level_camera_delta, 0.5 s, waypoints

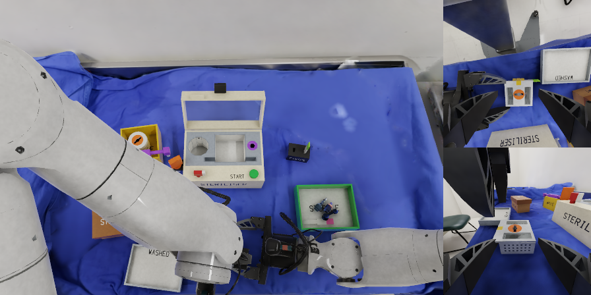R 22 802 73, -95 27 14, 15 0 99, 73. L -19 734 45, 1 100 -1, -99 1 15, 85. Camera 825, 0 93 37, 100 0 0

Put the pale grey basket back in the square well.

R519486498500501499501 L499500500500500500501
